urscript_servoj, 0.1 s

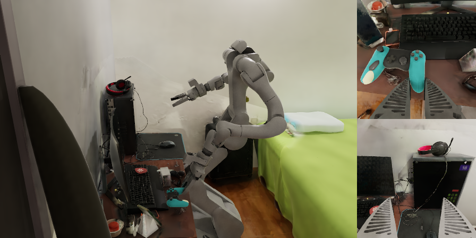R joints -158 -5 12 -168 12 -28 -3, 353 -267 380, 92 -2 -39, -1 -100 3, 119. L joints 119 22 -12 -128 -43 63 21, 356 332 67, 49 4 -87, 7 -100 -1, 34. Camera 549 1780 1007, -11 -93 -34, -99 11 0
servoj([-2.7584, -0.0867, 0.2058, -2.9331, 0.2173, -0.4818, -0.0500]) # right
rq_move(2) # right
servoj([2.0800, 0.3844, -0.2094, -2.2354, -0.7480, 1.1053, 0.3675]) # left
rq_move(182) # left

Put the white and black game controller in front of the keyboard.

servoj([2.0757, 0.2990, -0.1283, -2.2724, -0.7329, 1.0996, 0.4846]) # left
rq_move(255) # left
